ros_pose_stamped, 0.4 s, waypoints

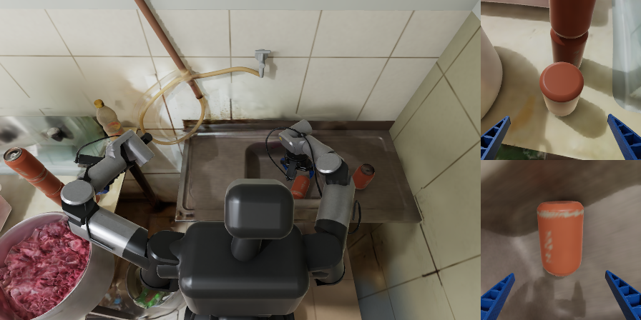R 473 -268 137, -11 -24 -97, 40 88 -26, 100. L 338 576 304, -13 76 -64, 98 18 1, 101. Camera -190 9 1264, 55 0 -84, 0 -100 0
right_pose: {position: {x: 0.4734, y: -0.2676, z: 0.1368}, orientation: {x: -0.210, y: -0.969, z: 0.128, w: 0.028}}
right_gripper: {position: 0.1004}
left_pose: {position: {x: 0.3382, y: 0.5762, z: 0.3041}, orientation: {x: -0.577, y: -0.697, z: -0.277, w: 0.322}}
left_gripper: {position: 0.1006}

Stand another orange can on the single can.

right_pose: {position: {x: 0.4675, y: -0.2898, z: 0.0428}, orientation: {x: -0.214, y: -0.968, z: 0.126, w: 0.028}}
right_gripper: {position: 0.1008}
left_pose: {position: {x: 0.3381, y: 0.5765, z: 0.3041}, orientation: {x: -0.577, y: -0.697, z: -0.278, w: 0.323}}
left_gripper: {position: 0.1010}
